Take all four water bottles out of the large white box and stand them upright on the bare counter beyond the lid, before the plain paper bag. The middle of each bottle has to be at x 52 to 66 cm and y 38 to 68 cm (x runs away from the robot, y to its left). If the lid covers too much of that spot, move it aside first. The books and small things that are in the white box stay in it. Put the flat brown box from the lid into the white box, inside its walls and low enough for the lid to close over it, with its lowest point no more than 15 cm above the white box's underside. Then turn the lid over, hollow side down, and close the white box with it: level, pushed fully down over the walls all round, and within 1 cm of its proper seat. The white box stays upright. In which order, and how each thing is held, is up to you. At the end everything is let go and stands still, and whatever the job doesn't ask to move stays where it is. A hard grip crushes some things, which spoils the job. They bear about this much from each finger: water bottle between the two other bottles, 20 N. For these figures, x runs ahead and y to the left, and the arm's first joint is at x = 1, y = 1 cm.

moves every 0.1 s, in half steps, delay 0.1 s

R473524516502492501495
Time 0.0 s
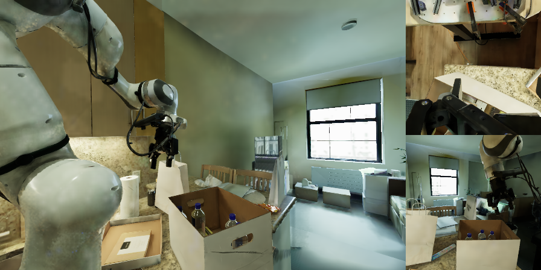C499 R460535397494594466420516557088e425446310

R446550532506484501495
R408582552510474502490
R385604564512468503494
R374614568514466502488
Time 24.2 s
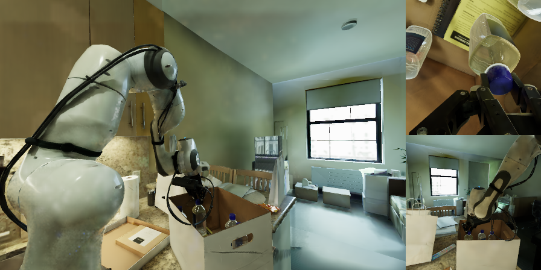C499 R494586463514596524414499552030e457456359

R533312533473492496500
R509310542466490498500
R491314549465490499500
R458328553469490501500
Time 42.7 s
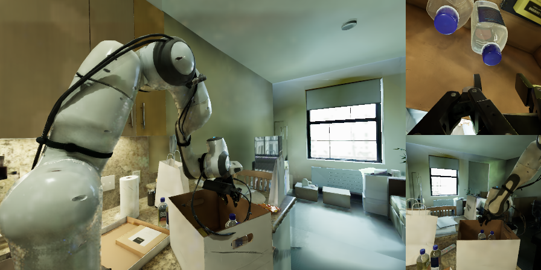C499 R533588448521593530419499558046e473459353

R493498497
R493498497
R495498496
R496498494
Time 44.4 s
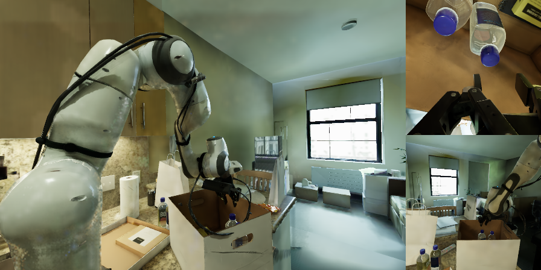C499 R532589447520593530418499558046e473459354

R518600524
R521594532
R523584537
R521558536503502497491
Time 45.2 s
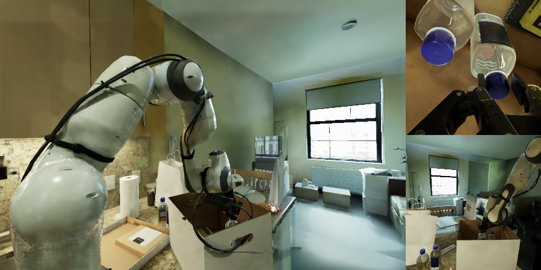C499 R532604448519594529418499557037e478467362

R513512519
R510512516
R506512511
R503508508
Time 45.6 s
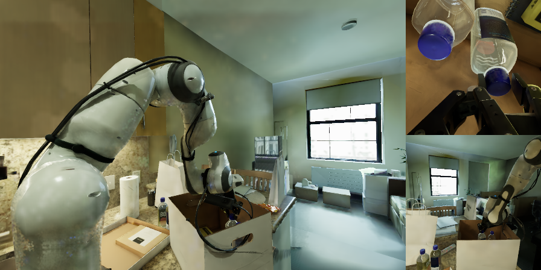C499 R534605450520593530418500557037e478468363

R503502503
R502498501500500500493
R501496498500500500493
R499496497500500500494
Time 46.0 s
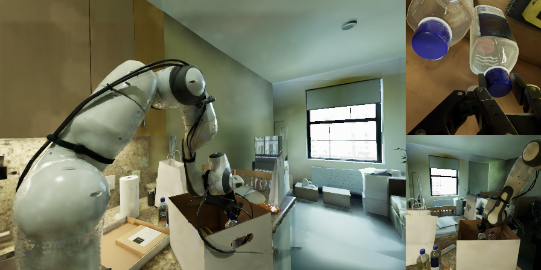C499 R534606451521593530418499558033e479469364

R498498495
R494464499
R492432503
R475382515
R461346522
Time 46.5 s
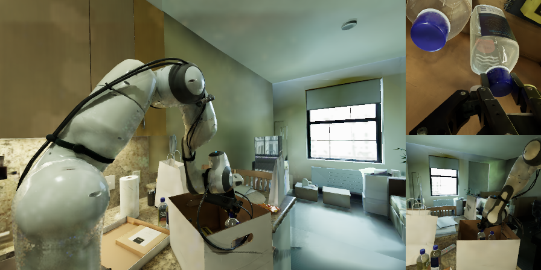C499 R534600454521592532418499557030e477466362

R437326526487500500500
R419320527478496501500
R403326530470494499500
R393334537465492499500
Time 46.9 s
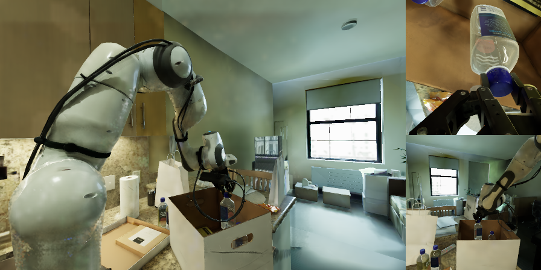C499 R526575461523594526418504556030e467457355

R382348540464490501500
R376358544463490503500
R367372549465490504500
R362382551470490504500
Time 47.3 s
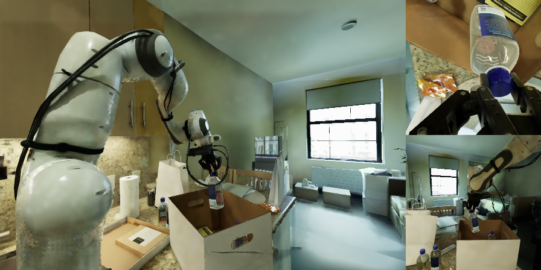C499 R512555467524596513415514551030e457453353

R353398556476490504500
R350408558480488506500
R344424562486488507500
R340438565490488507500
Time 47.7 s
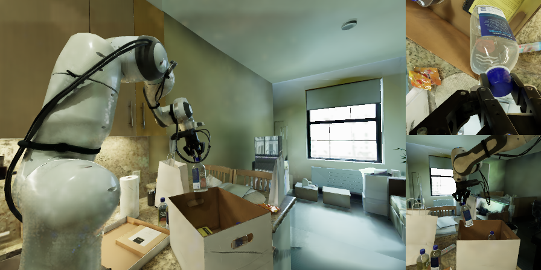C499 R490537476524597505413520544030e452453355

R335456567497488507500
R332468568499488506500
R329488566506488507500
R327502565508488506500
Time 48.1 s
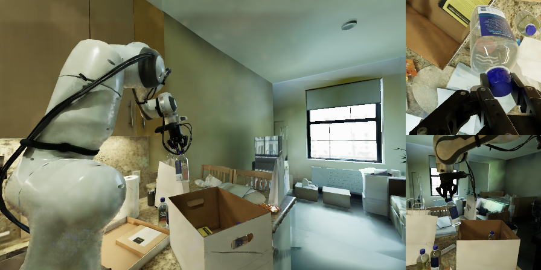C499 R461529488522597509409517539030e448455361

R329524566512488508500
R329540569516488508500
R339566573520490509500
R347584575520490509500
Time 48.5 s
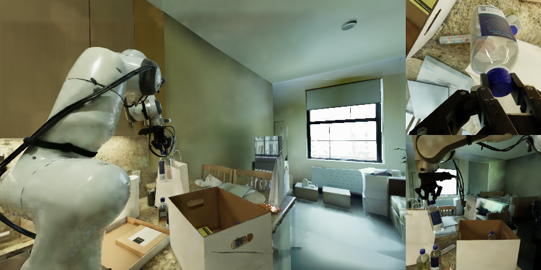C499 R439532497520596518407512536030e444458366

R363610573517490510500
R375628570517490510500
R403648568516492509500
R427662568514494509500
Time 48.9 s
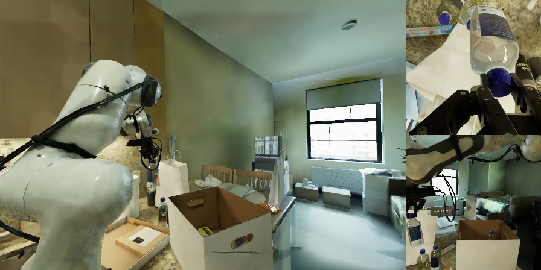C499 R416550508514594530405504532030e441466376

R459672565510496507500
R481674564506498505500
R506672562505498504500
R522670558
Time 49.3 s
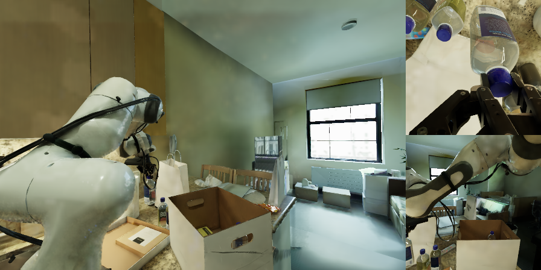C499 R412574515512593534405501531030e440476386

R524654548
R517640539
R506604529
R496576522
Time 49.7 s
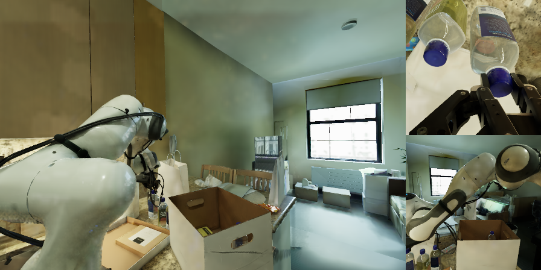C499 R416599520511593534405500530030e441490394

R492538518
R491512516
R494496513
R497500507
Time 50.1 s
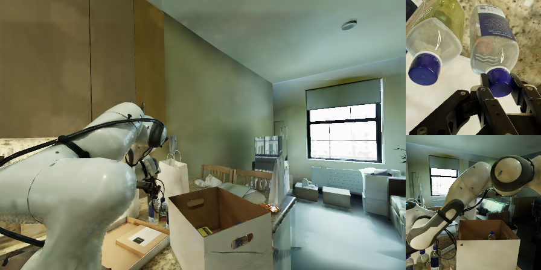C499 R415606522510593535405500530030e440496397

hold
hold
hold
hold
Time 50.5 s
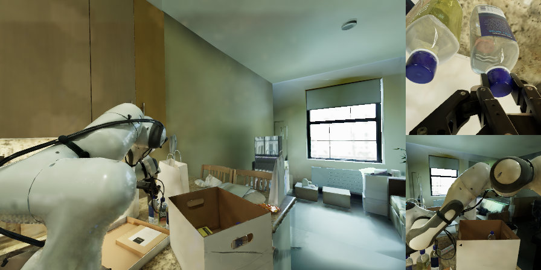C499 R415606523511593536405500530030e440497397

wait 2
R500500496
R500500496
R500500496
R500500496
R500500496
R500500496
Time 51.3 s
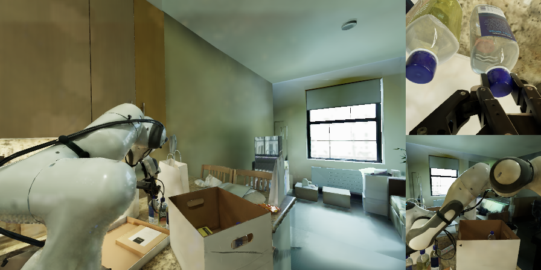C499 R415606523510593535405499530030e440497397

R500500496
R502500496
R502500496
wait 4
R501498498498500499516
R501498498498500499516
R501498498500500500514
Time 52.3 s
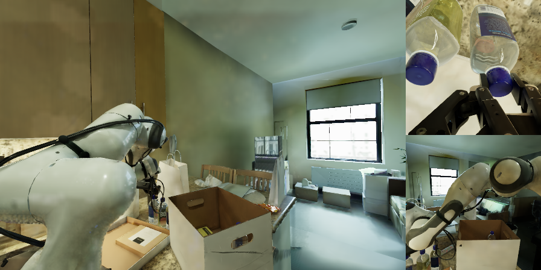C499 R415606522511593535405500531037e440497397

hold
R499466493
R497434483
R525398461
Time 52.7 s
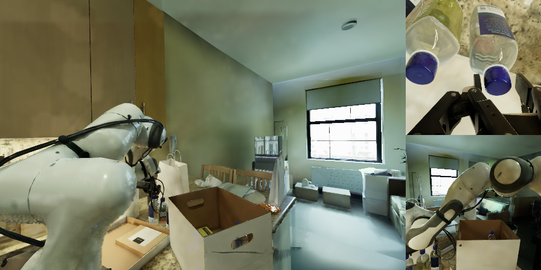C499 R415605523511593535405499531046e440495396

R554372435498502499500
R595374407495510502500
R623386387492518503500
R639410370488526503500
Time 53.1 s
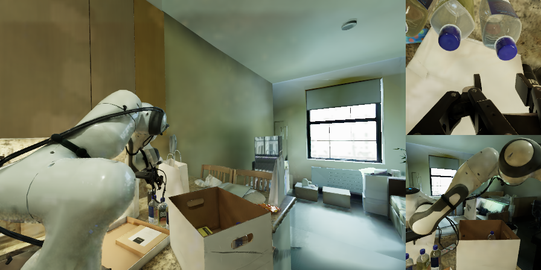C499 R426585517512593535407499536046e443481388

R641430362485532504500
R638448359483536503500
R634458361481540502500
R633468363480542500500
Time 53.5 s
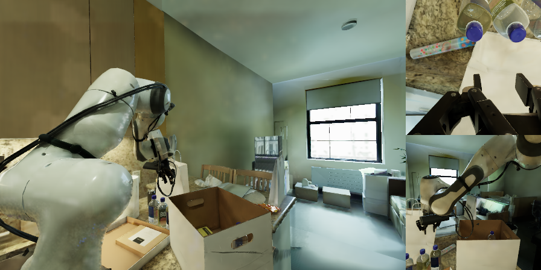C499 R450576501517595525415502553046e449467377

R634474366480546500500
R635484369484548497500
R636490371487550494500
R636498373493548492500
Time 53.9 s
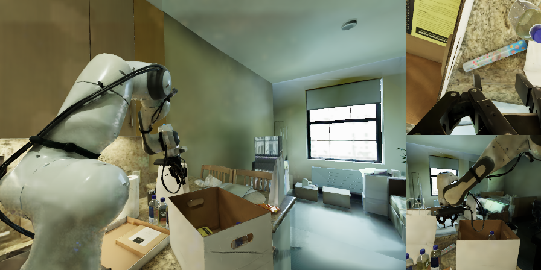C499 R473573482523597510429509570046e452460368

R635502375495546491500
R633508374504542491500
R633512374509536491500
R631518378518528490500
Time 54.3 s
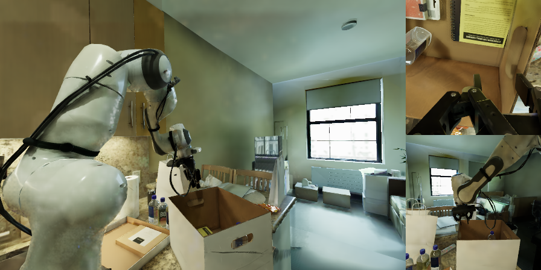C499 R492574467527596502445514582046e454456361

R630522380525522489500
R626528380530516492500
R620532377532512493500
R613540380525506494500
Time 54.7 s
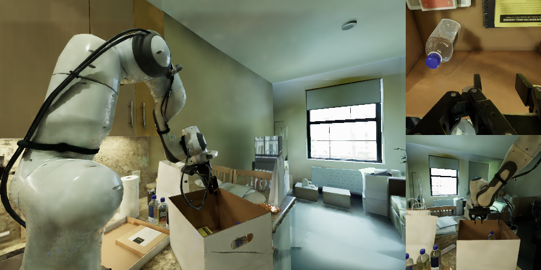C499 R515578449531595507457507590046e457453353

R604544385517502497500
R578548413512498499500
R559550439509494500500
R531538475507492499500
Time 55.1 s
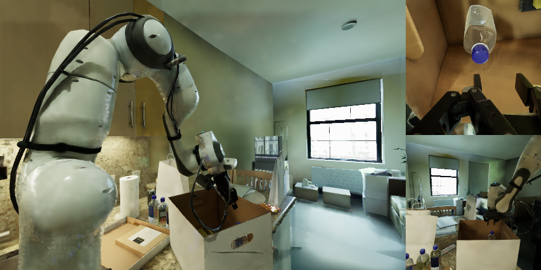C499 R534584428533594512462501592046e461452348

R509530500505492498500
R498518514504492500500
R493512519504492500500
R493508519505494498500
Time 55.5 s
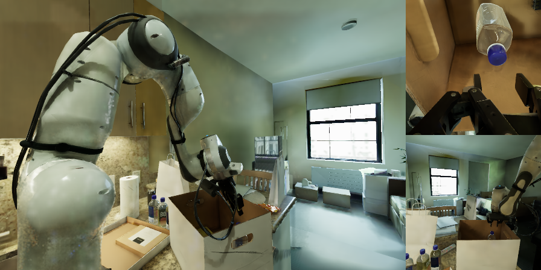C499 R536587426533594512461501592046e463453349

R493508519505494498500
R495508515504494500500
R495508511
R497504505
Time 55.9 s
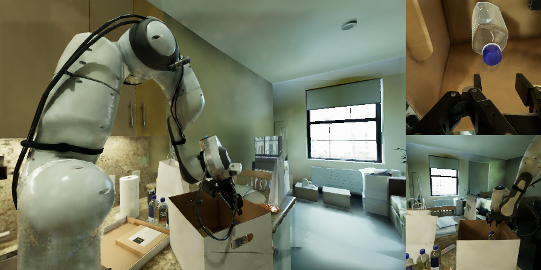C499 R535588428533593515458500591046e464453349

hold
hold
R504498500
hold
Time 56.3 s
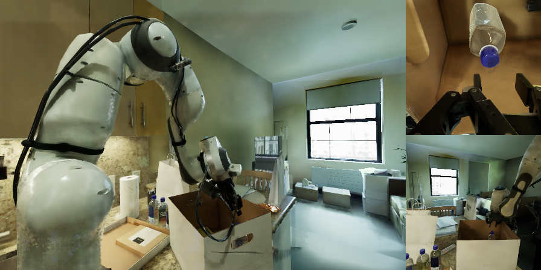C499 R535588428532593516458499591046e464453350

hold
hold
hold
R507526503
R513554506
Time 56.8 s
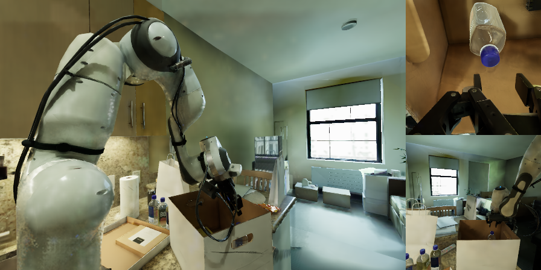C499 R535588428532593516458499591046e466454351

R517580506
R523596508
R524590511
R522574515
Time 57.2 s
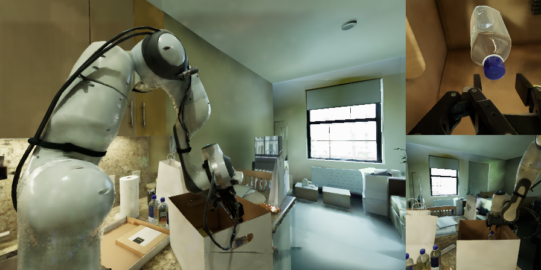C499 R537600428532593516458498591046e470458356

R517546515499500497491
R515522511499500497491
R509506509499500497493
R509498504
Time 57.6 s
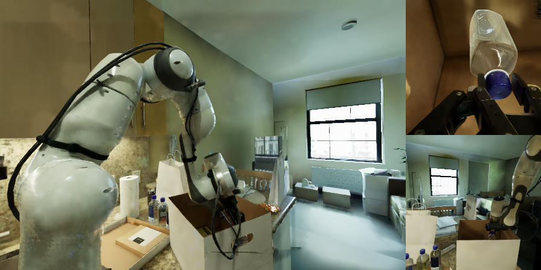C499 R538606429531594516458498591037e473463361

R505496503
R504498500
hold
hold
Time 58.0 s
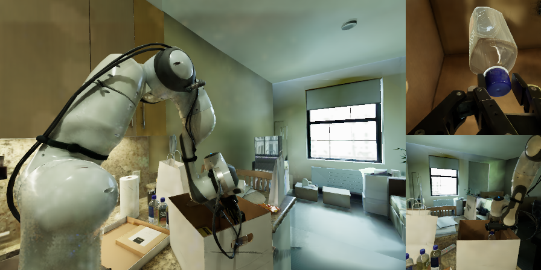C499 R539605429532593516458499591037e473463361

hold
hold
R500500500500502500493
R500500500500502500493
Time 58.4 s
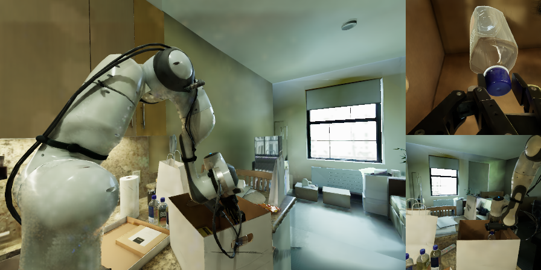C499 R539605429532593516458499591036e472463362

R500500500500500500494
hold
R495468506
R489432515
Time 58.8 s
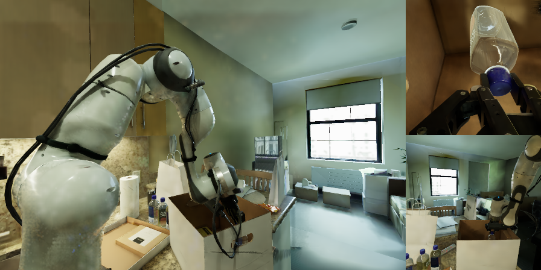C499 R539605430533593516459499591030e471462361

R468384536
R449344549
R423324557486494498500
R403318559475492497500
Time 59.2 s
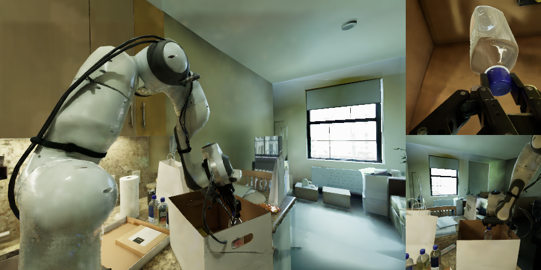C499 R535592438532593517460497591030e467458357

R385328559463486498500
R374340563454482499500
R366356566450476503500
R364368570451474506500
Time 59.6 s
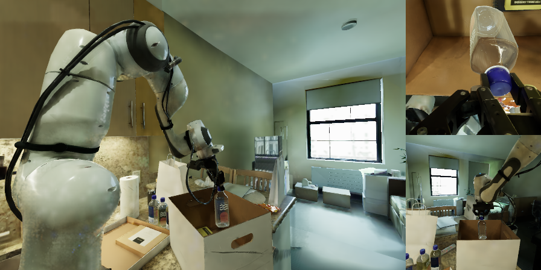C499 R518567450534594504455512588030e455451351

R361382572454470510500
R359392576457468513500
R353408580464464516500
R347420584469462519500
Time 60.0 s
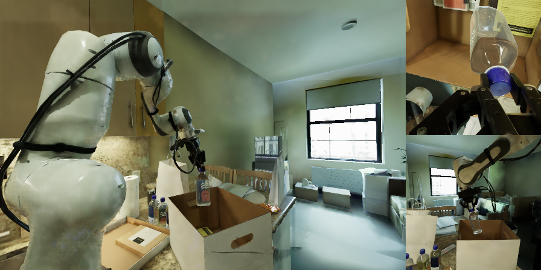C499 R495548461532594490443528577030e450452354

R340432585477458522500
R335438585483456523500
R331448585491452524500
R327454583498452523500
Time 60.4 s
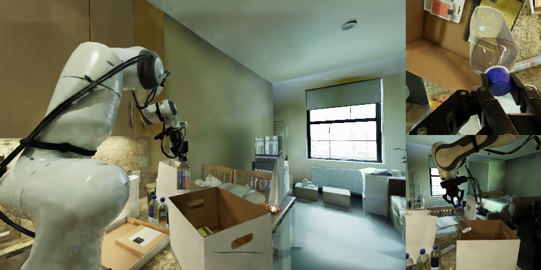C499 R466536476526596489424528559030e447456363

R324468582505450522500
R323480579510450522500
R322498581517448521500
R323512588521448521500
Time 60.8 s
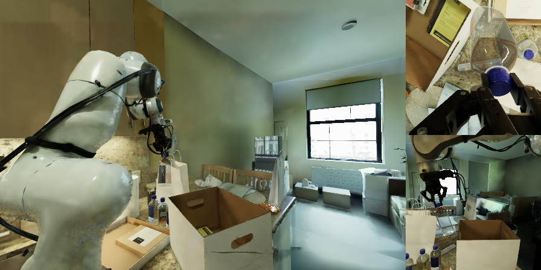C499 R437533488519598500410517540030e443460369

R330536591525448518500
R336554594528450515500
R351580599530454512500
R365600601529456509500
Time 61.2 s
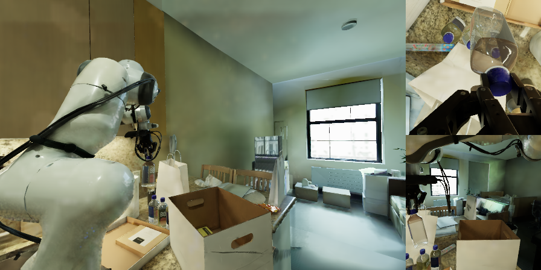C499 R410540502508598518402504519030e439464374

R394628601526460505500
R416646602525464503500
R451658605522472501500
R478664611518480499500
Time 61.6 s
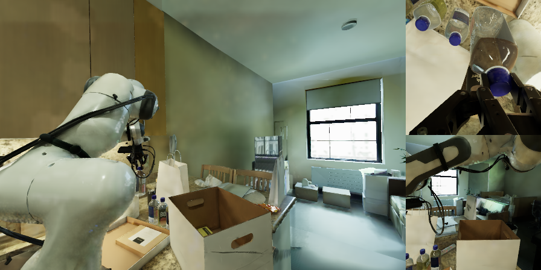C499 R394562514500595531400499503030e436476385

R509668610512486499500
R527670609509490500500
R532658592507492499500
R531644576507494499500
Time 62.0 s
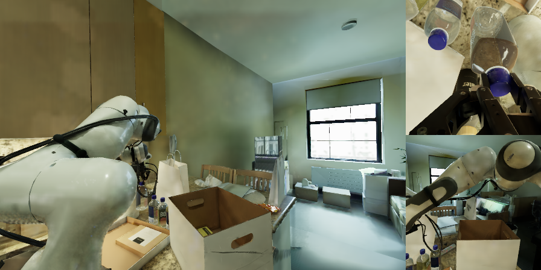C499 R395586524498594533400498500030e435492395

R521608556508496497500
R511576543506496496500
R505532533506496496500
R503504528506496496500
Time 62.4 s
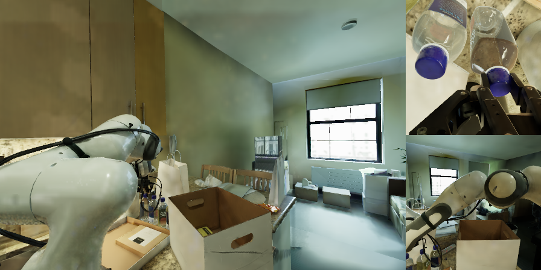C499 R397605531497593536400498499030e434508400

R509506513502496496500
R512506508500496496500
R513506506500496496500
R513506506500496496500
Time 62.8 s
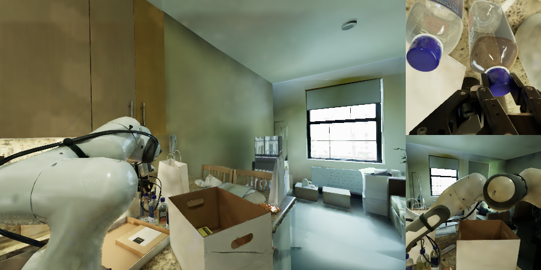C499 R397605532498593536400498499030e433510401

R512506503
R511506501
R509506500
R506506496
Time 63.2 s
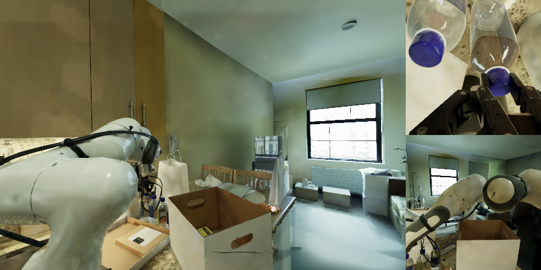C499 R398605533498593537400499497030e433511401

R504506495
R503504495
R503504495
R503504495
R503504495498500499516
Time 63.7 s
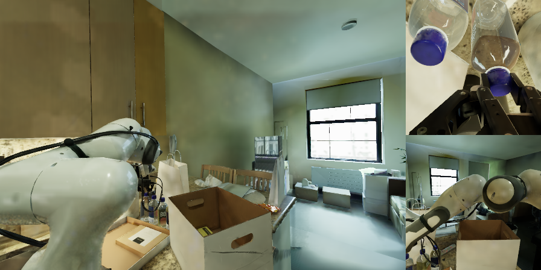C499 R398605533498593537400499497030e433511401

R501504494498500499516
R501504494498500499514
R498494499
R498454495
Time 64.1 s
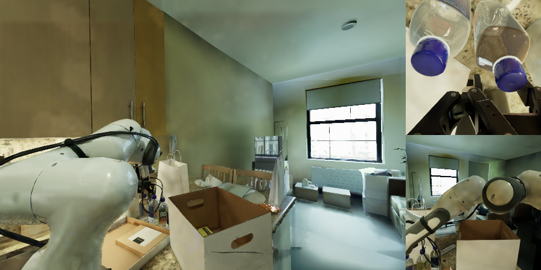C499 R398608532499593536400500497046e433511401

R499424488
R498412437498498499500
R499416383493496497500
R496434342483480490500
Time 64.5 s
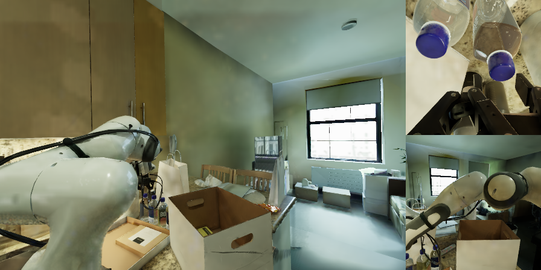C499 R398600531499593536400501495046e434504399

R492450320476466485500
R485466321473452483506
R483480327469442481506
R477496344470438484513
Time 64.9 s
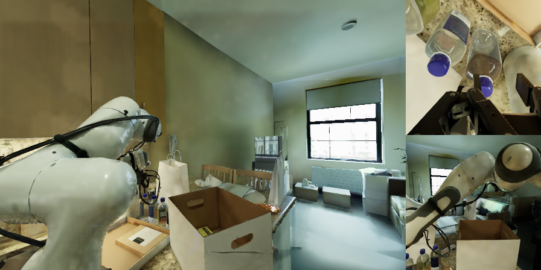C499 R395595510501597525403508475052e437489393

R471510361471434487508
R467534386473432492515
R464554406476432495508
R467574432478432499516
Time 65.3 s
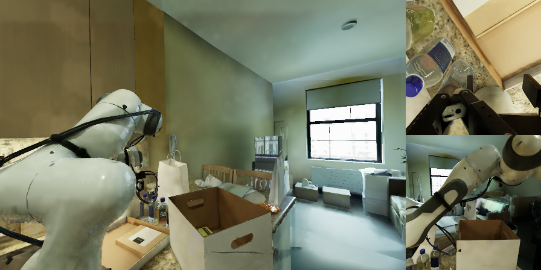C499 R390600494503599512418509443070e438485391

R466592454479430502509
R471608476481434502517
R475616493485438504509
R477608507489454504507
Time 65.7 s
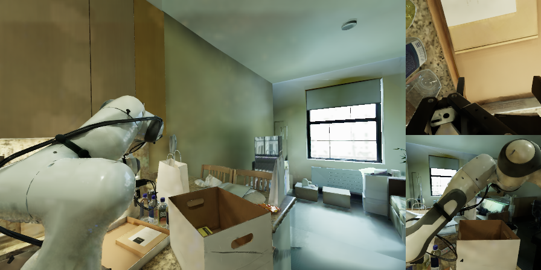C499 R388613487502600503439504421084e439490394

R478598514491468505500
R479560517496482505500
R479526517498492504500
R482500516
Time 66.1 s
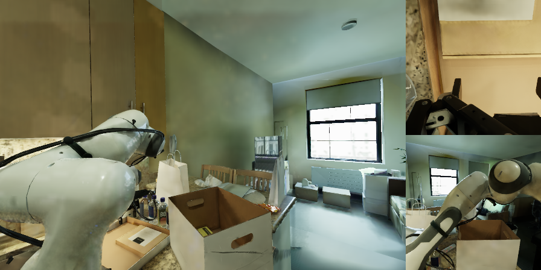C499 R387630487501600497453498412088e439502399

R485486513
R486484511
R486486507
R489490504
